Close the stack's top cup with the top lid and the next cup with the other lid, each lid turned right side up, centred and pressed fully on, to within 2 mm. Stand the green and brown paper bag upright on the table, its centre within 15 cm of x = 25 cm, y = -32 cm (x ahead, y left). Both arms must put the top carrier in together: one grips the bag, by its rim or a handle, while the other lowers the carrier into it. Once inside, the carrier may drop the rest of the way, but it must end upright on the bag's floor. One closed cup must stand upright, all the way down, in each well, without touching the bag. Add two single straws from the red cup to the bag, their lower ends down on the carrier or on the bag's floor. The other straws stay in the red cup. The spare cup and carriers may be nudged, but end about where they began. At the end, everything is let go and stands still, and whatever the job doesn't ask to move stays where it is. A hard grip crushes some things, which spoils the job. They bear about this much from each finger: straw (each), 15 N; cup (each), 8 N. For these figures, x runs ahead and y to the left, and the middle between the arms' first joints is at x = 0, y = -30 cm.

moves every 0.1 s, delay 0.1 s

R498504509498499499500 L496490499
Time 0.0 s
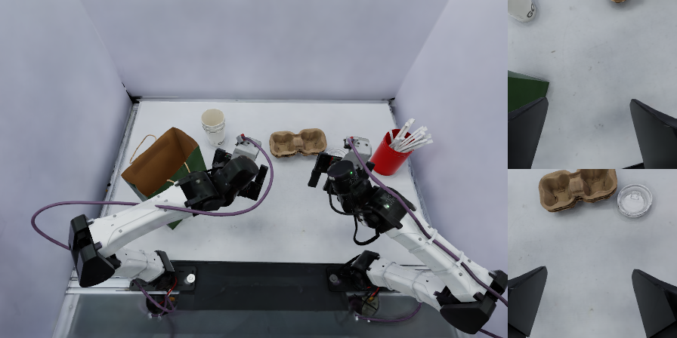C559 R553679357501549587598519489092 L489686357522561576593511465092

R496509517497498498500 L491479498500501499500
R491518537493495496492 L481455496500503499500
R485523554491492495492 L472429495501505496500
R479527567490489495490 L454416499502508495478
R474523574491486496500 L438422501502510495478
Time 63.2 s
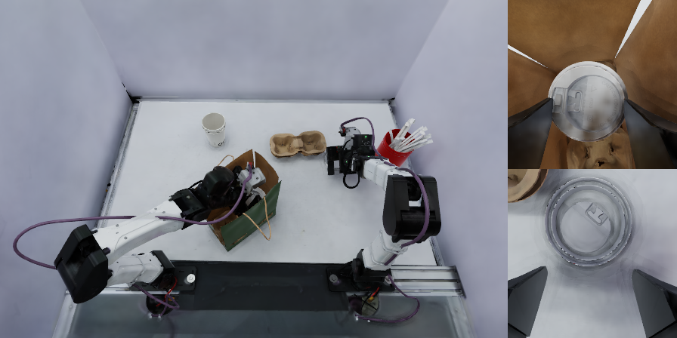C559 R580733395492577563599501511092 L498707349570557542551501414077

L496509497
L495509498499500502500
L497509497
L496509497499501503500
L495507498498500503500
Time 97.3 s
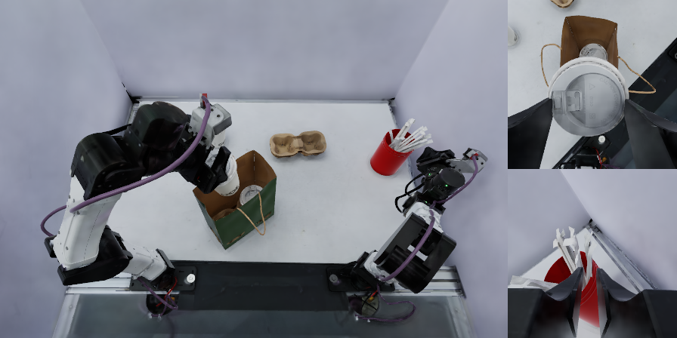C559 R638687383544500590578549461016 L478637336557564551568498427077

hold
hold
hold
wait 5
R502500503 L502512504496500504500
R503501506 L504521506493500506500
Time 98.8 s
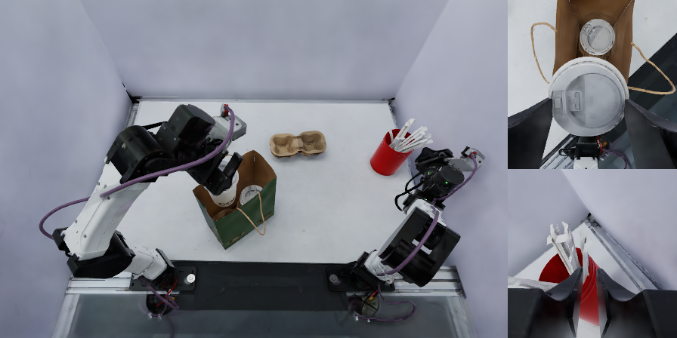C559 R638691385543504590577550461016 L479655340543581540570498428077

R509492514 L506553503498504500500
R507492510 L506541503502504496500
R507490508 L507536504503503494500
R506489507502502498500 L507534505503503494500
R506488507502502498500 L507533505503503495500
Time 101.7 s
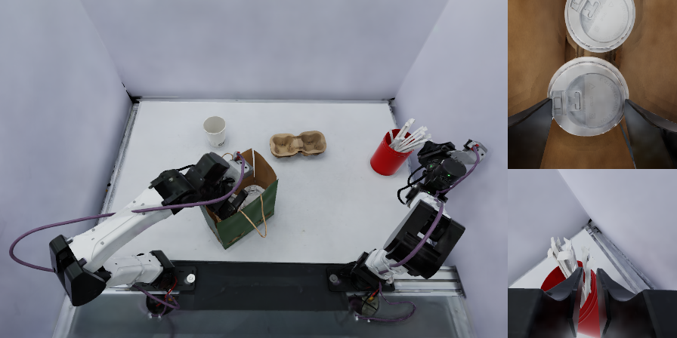C559 R641689390544503590577550461016 L479697340543584534567496426077

L498519498
L499514499
L500509500
L501503501
L502499501
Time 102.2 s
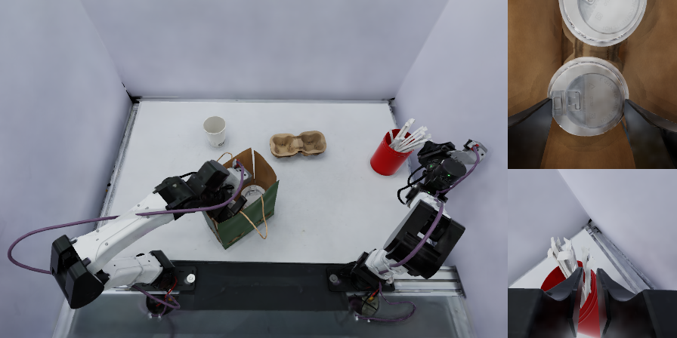C559 R641689390544503590577550461016 L477704339542585533567496426077

L501498501
L501498501
L501498501
L501498501
L501498501
L501498501
L501498500
hold
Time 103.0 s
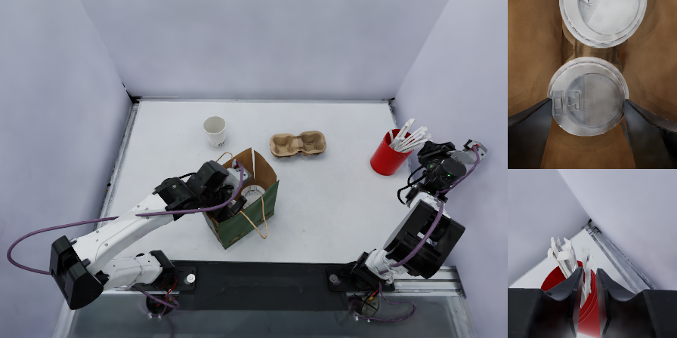C559 R641689390544503590577550461016 L478704339542584533567496426077

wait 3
L500501499
L500502499
L500504499
L500506500
L501507501
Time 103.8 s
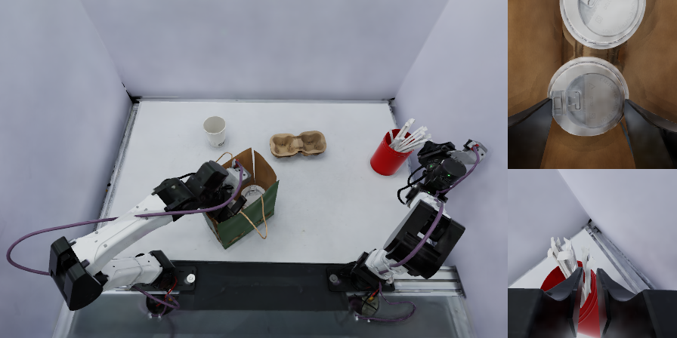C559 R641689390544503590577550461016 L478704339543583534567496426077

L502507501
L503507502
L503507502
L504508503
L505508503
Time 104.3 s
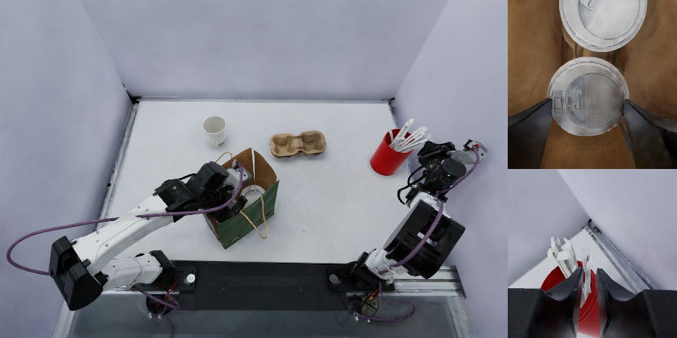C559 R641689390544503590577550461016 L478705339544583535567496426077

L505509504
L505508504
L504508502
L503508501
L501509499
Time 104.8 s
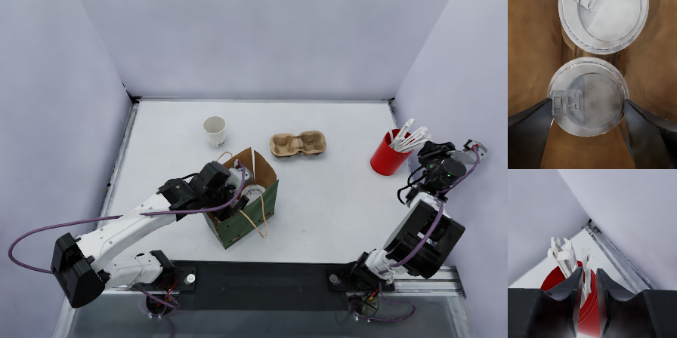C559 R641689390544503590577550461016 L479706340544583535567496426077

L500510498
L498510497
L497510498499499503500
L497510498498499503500
L496510498498499503500
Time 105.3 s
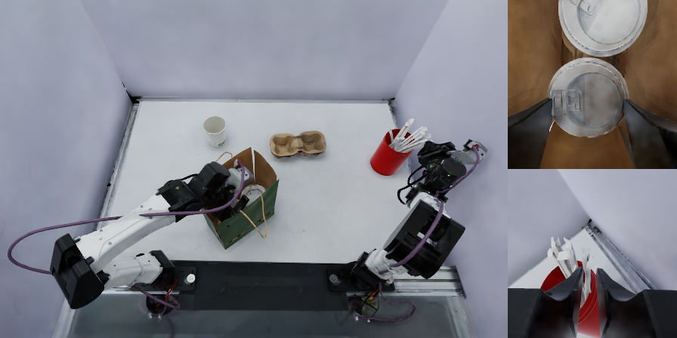C559 R641689390544503590577550461016 L480706341545582536567496426077

L496509497498499503500
L496507497497499503500
L496506497497499503500
L496506497497499503500
L496506497497499503514
L496506496497499503500
L496506496497499503500
L497505497497499503494
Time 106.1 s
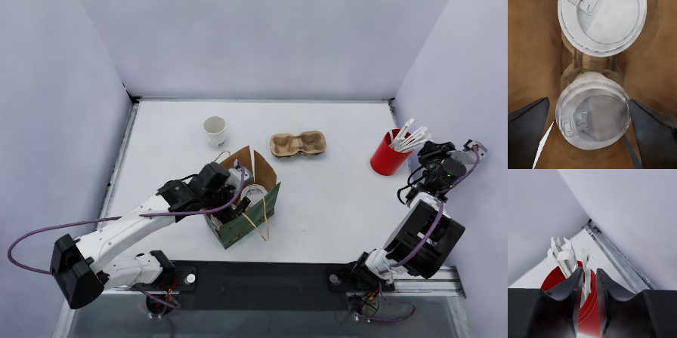C559 R641689390544503590577550461016 L480706341545582536567496426090

L496505497497499503495
L497504497498499502494
L496503498
L496503499
L496503499
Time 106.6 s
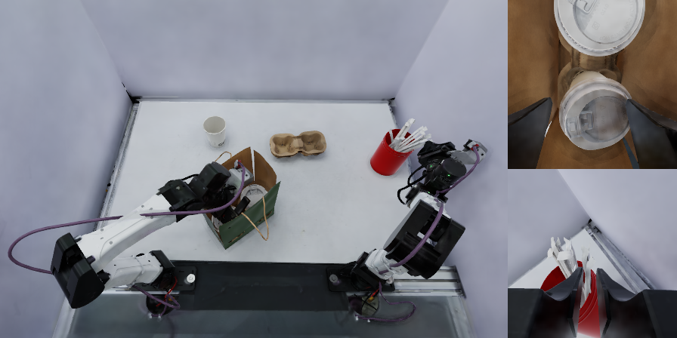C559 R641689390544503590577550461016 L480707340545582534567494426083

L496502499
L496502499
L496497499
L497492500
L497485500
L498479500
L501480502
L507480505503501496500
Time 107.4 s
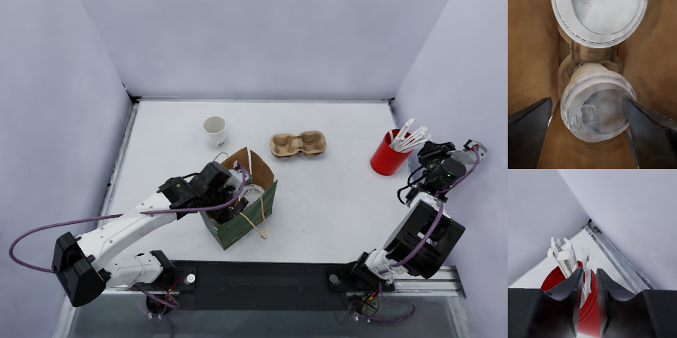C559 R641689390544503590577550461016 L477707338539587531568495427083

L511481508505501494500
L513481509506501493500
L514480510506501492500
L515480511507501491500
L514482510506501492500
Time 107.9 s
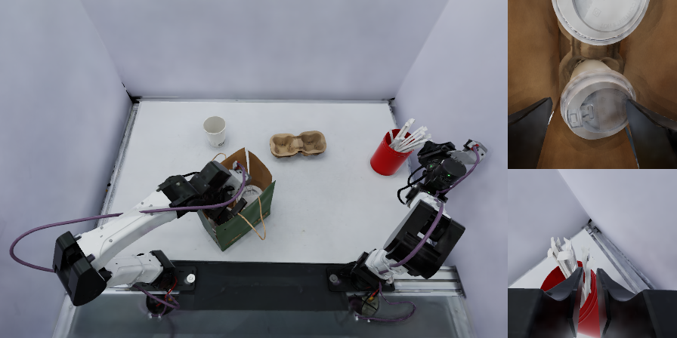C559 R641689390544503590577550461016 L476706338537588530569496427083

L512486508505501493500
L508490505504501495500
L506493503503501496500
L503496501501501497500
L502499500
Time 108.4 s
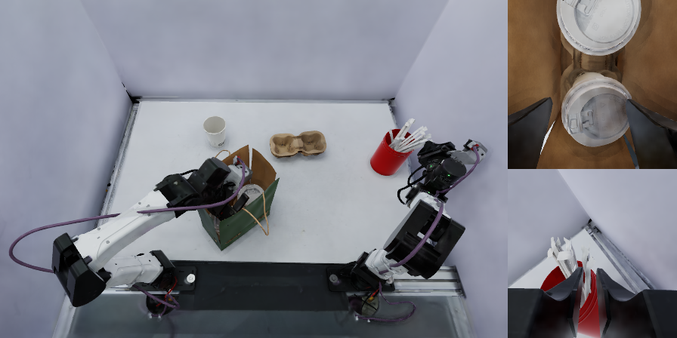C559 R641689390544503590577550461016 L478702340542584534568496427083

hold
L500501498
L500501498
L500501499
hold
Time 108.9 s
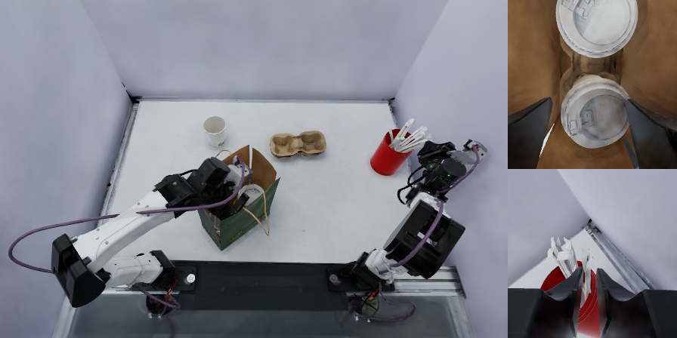C559 R641689390544503590577550461016 L479702340543584534568495427083

hold
hold
hold
hold
L499501500500500501495
L499500500500500501495
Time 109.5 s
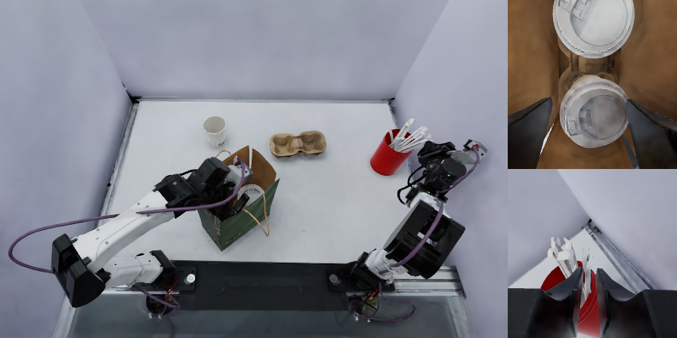C559 R641689390544503590577550461016 L479702340544584533567495426082

L499499500500500501494
L499498500500500501494
L497498497499500503494
L494499494498501504494
L490501489497503508495
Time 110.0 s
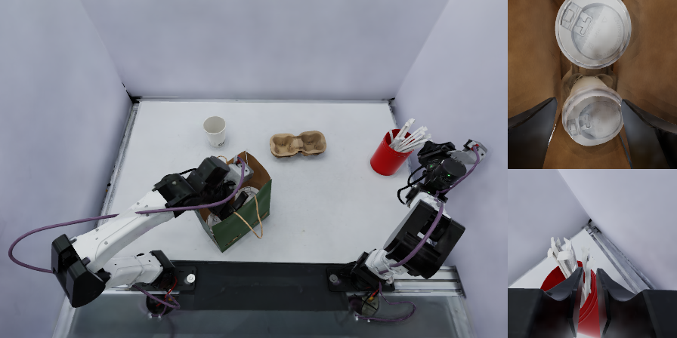C559 R641689390544503590577550461016 L480700340544583534567495426072

L486504486496504511500
L486505485495505512500
L486506485496504511500
L488506489497503509500
L489506492498501507500
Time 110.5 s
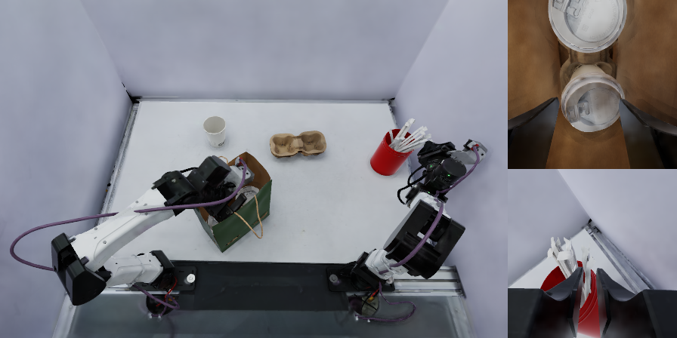C559 R641689390544503590577550461016 L478699337540587529563496423068

L492504495499501506500
L493504496499500505500
L494503497499500504500
L495504497499500504500
L495503498499500504500
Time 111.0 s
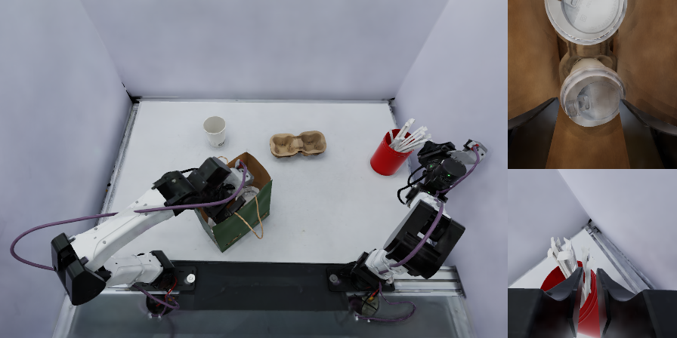C559 R641689390544503590577550461016 L476700336538588527563497422068

L497503498
L498502499
hold
hold
hold
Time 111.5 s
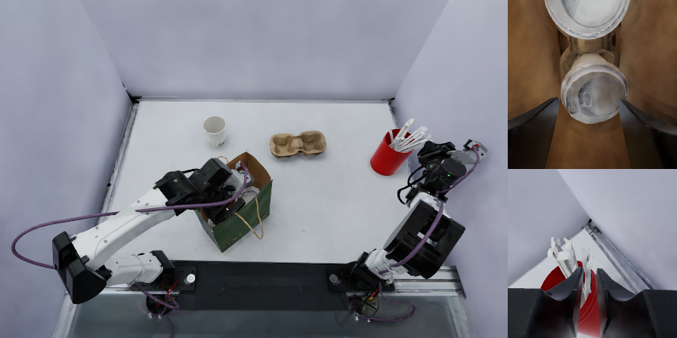C559 R641689390544503590577550461016 L475701335535590527562499422068

hold
L500501499500500499505
L500501498500500499505
L500503497500500499510
L499505495500500499507
L499507494500499499511
L498509493500499500507
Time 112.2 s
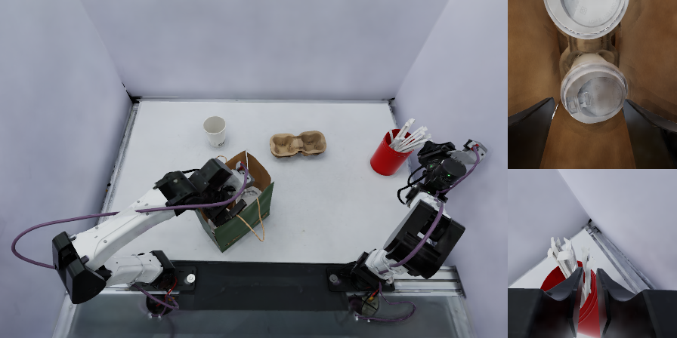C559 R641689390544503590577550461016 L475700335536589527562499421079

L498510493500499500505
L498511494
L498510495
L497509497499497500500
L498509497498497500500
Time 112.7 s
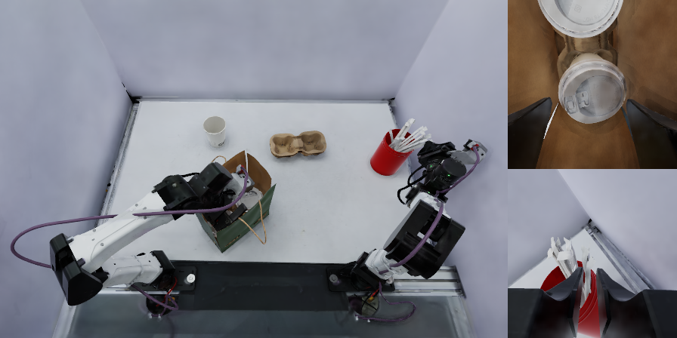C559 R641689390544503590577550461016 L475701333536589528561500420084

L498509497498497500500
L498509497498497500500
L498507498
L499503499
hold
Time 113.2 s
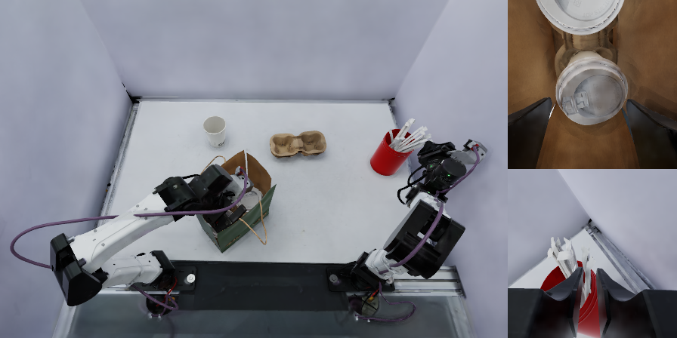C559 R641689390544503590577550461016 L475703333535590527562499422084

hold
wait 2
L500501500
L501502499
L501504497
L501505496
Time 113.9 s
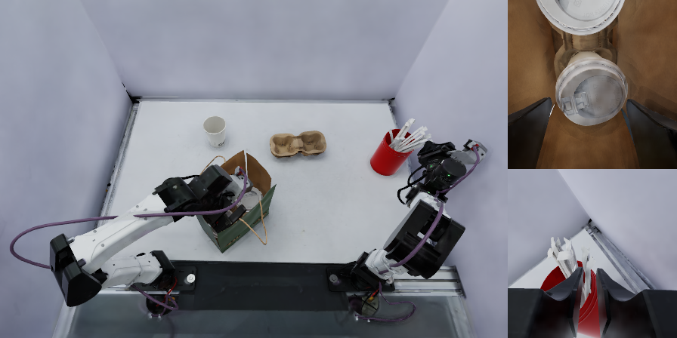C559 R641689390544503590577550461016 L475703332536589527563499422084

L501508497
L500510498
L500511499
L500509500
L501505500
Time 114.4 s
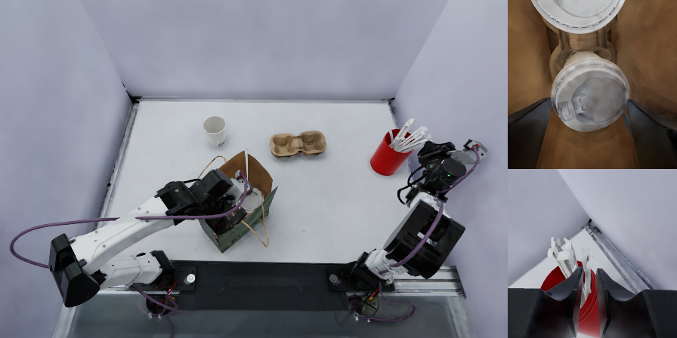C559 R641689390544503590577550461016 L475707331536590527563498422084

L501502501
hold
hold
L500501500501501500495
L500501500501501500495
L500501500501501500494
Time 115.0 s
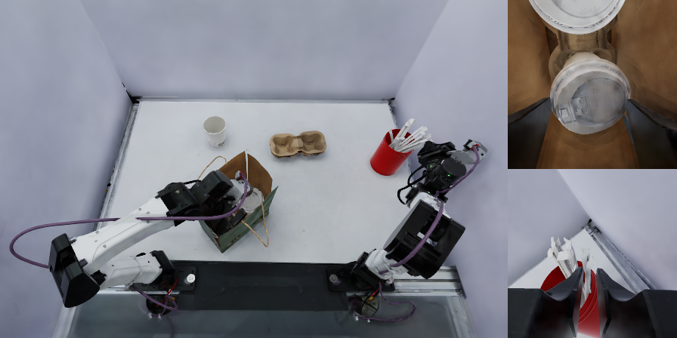C559 R641689390544503590577550461016 L475707331536589527563498422082

L499501500500501501494
L499501500500501501494
L499501499499501501494
L499501499499501501494
L499501499499501501494
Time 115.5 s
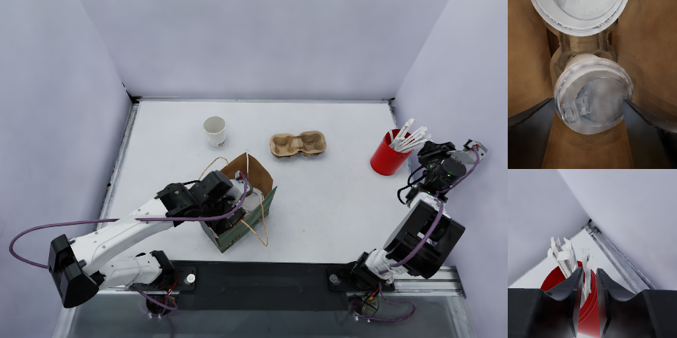C559 R641689390544503590577550461016 L475707332537589528563499422074

L499502499499501501494
L499502499499501502494
L499502499499501502495
L499502499
L499502498
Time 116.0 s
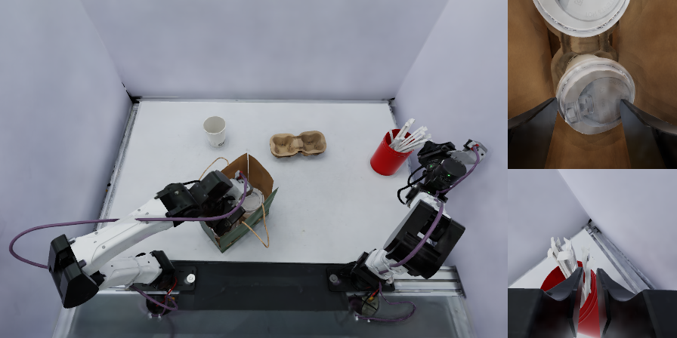C559 R641689390544503590577550461016 L475707332537588529563499423070

L498502498
L499502498
L499502498
L499502498
L499502498
L499502498
L499502498
L499502498
L499502498
L499502498
L499502498
L499502498
L499502498
L499502498
L498501498
L498501499
L498500499499501502506
L497500500499501502506
L497498500499501502507
L496497501
L496494501
L496491501
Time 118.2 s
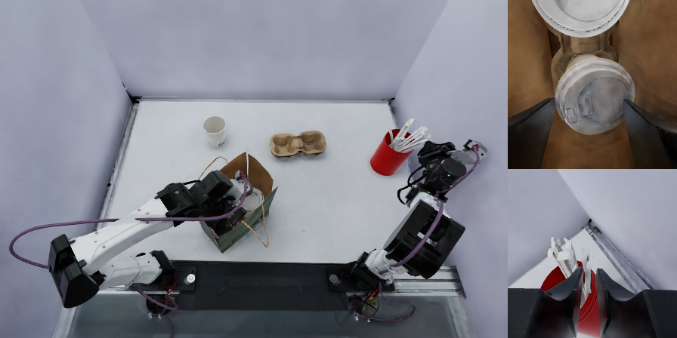C559 R641689390544503590577550461016 L475707332537589529563499422076

L496486501499501501496
L496483502
L497481503
L499480503
L501482503
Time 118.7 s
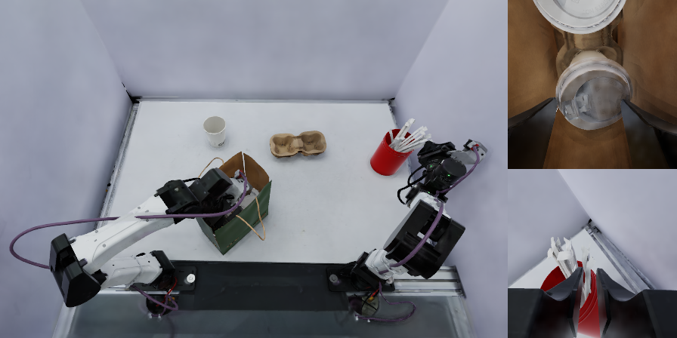C559 R641689390544503590577550461016 L473706332533590527563500422073

L503485503
L503487503501500497500
L503487503501500497500
L503487503501500497500
L504487503501500497500
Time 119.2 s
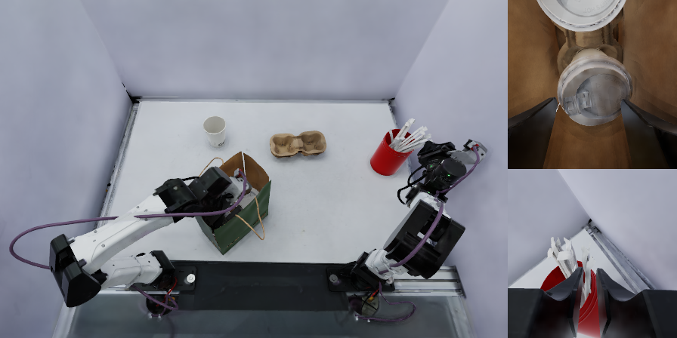C559 R641689390544503590577550461016 L473705332533590527563500422073

L504489503501500497500
L503493502
L501497501
hold
hold
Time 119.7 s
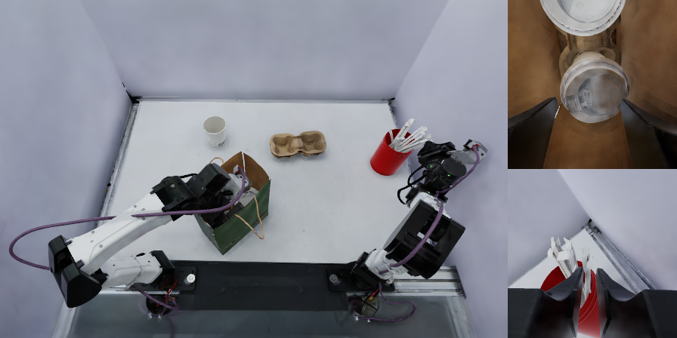C559 R641689390544503590577550461016 L474702333535589527563499422072

hold
hold
L501501500500500500505
L501501499499500499505
L501502498497499499510
L501503497496498498507
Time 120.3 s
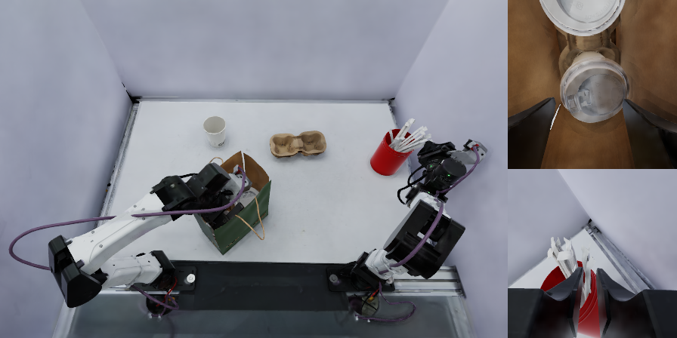C559 R641689390544503590577550461016 L474702333535589527563499422077

L501504496495498498511
L502505495494498498507
L502506495494497498508
L501507494494497498500
L501510495495497499500
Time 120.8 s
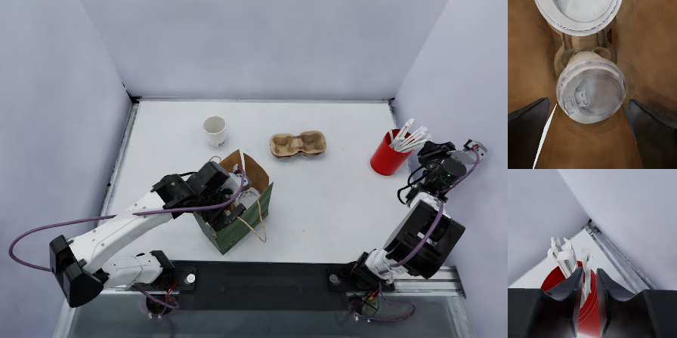C559 R641689390544503590577550461016 L474702332537590524563495422090

L500513495495497499500
L500515495496497499500
L500517496496497500500
L499516496497497500500
L498514496497497500500
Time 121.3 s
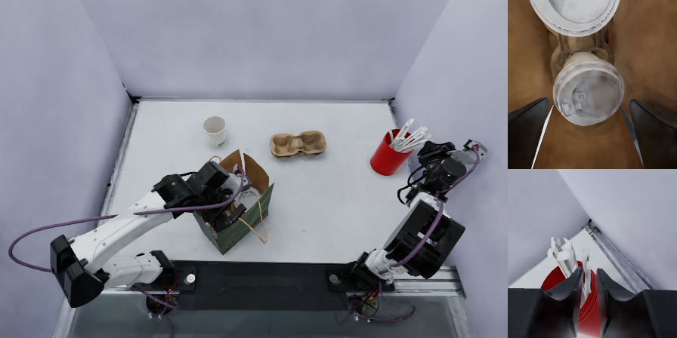C559 R641689390544503590577550461016 L475703332538590522563492423091

L498513496497497501500
L498512496497497501500
L498511496497497501500
L498511496497497501500
L498510497498498501500
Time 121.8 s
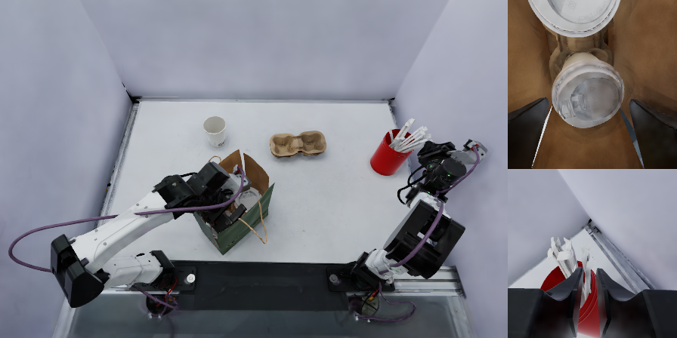C559 R641689390544503590577550461016 L475704332538590522564491423091

L498507497
L499503499
hold
hold
hold
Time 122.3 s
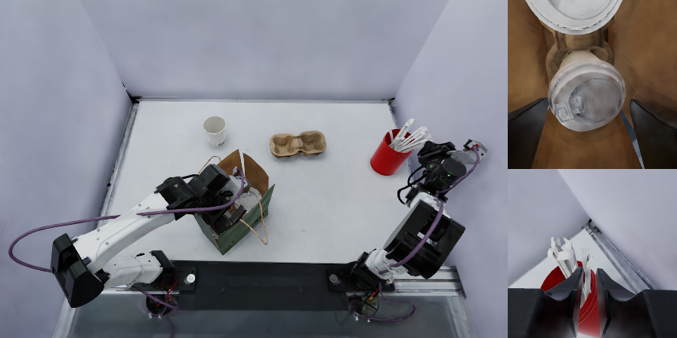C559 R641689390544503590577550461016 L474707331537590521565491425091

L499501500
L499502500
L498504500
L497505500
L497504500502500501500
L497502501503500502500
L497500501505500504500
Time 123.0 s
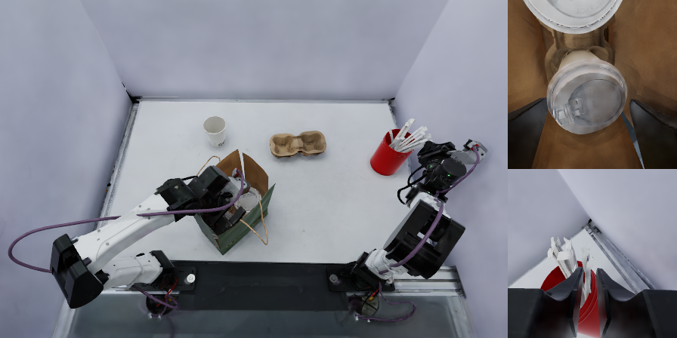C559 R641689390544503590577550461016 L474708331537590521565490425091

L497499502507500506500
L497499502507500506500
L496498503507500506500
L495498504505499504500
L496498504504499503500
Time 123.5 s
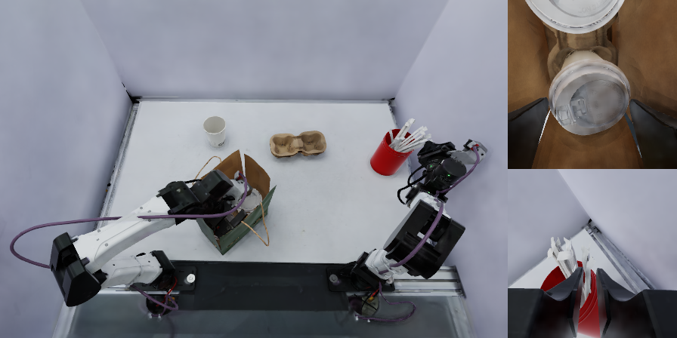C559 R641689390544503590577550461016 L474708330534591525565497424091

L496498503503499503500
L496498503503499502500
L497498502502499502500
L497498502
L498498501
